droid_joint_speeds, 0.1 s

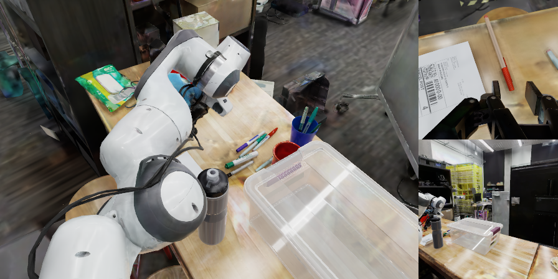R joints -119 -75 126 -37 78 76 50, 432 598 82, -55 17 -82, 30 95 0, 36. Camera 159 -11 772, 38 57 -73, 83 -55 0

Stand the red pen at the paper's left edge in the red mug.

[0.10, 0.03, -0.02, -0.15, 0.00, 0.04, -0.05, 0.59]
